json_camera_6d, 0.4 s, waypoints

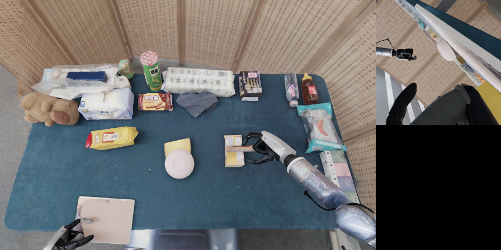R 190 89 663, -88 31 36, -14 -89 43, 43, tips -26 96 115, -48 134 134, -43 84 83, -61 79 77, -73 80 61. L -339 367 706, 85 -45 27, -42 -29 86, 61, tips 18 88 127, 33 141 142, 29 76 82, 46 81 73, 59 83 56. Camera 860, 1 -37 -93
{"right": {"position": [0.190, 0.089, 0.663], "rotation": [-0.457, -0.329, -0.826, -0.136, -0.892, 0.431], "gripper": 0.043, "thumb": [-0.026, 0.096, 0.115], "index": [-0.048, 0.134, 0.134], "middle": [-0.043, 0.084, 0.083], "ring": [-0.061, 0.079, 0.077], "little": [-0.073, 0.080, 0.061]}, "left": {"position": [-0.339, 0.367, 0.706], "rotation": [0.305, 0.845, 0.439, -0.421, -0.293, 0.858], "gripper": 0.061, "thumb": [0.018, 0.088, 0.127], "index": [0.033, 0.141, 0.142], "middle": [0.029, 0.076, 0.082], "ring": [0.046, 0.081, 0.073], "little": [0.059, 0.083, 0.056]}}

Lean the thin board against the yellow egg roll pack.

{"right": {"position": [0.190, 0.089, 0.663], "rotation": [-0.456, -0.330, -0.826, -0.136, -0.892, 0.431], "gripper": 0.049, "thumb": [-0.026, 0.096, 0.114], "index": [-0.048, 0.133, 0.134], "middle": [-0.043, 0.084, 0.083], "ring": [-0.061, 0.079, 0.077], "little": [-0.073, 0.080, 0.061]}, "left": {"position": [-0.339, 0.400, 0.692], "rotation": [0.752, 0.601, 0.270, -0.392, 0.078, 0.917], "gripper": 0.046, "thumb": [0.017, 0.091, 0.124], "index": [0.034, 0.136, 0.142], "middle": [0.029, 0.076, 0.082], "ring": [0.046, 0.081, 0.073], "little": [0.059, 0.083, 0.056]}}
